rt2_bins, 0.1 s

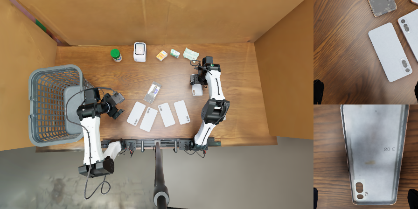R 438 -289 70, 0 2 -100, -1 -100 -2, 94. L 258 238 212, 26 -33 -91, -77 -64 1, 95. Camera 141 1 1019, 15 0 -99, 0 -100 0

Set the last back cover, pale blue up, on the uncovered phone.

0 128 127 127 128 128 128 0 128 128 128 128 128 128 0
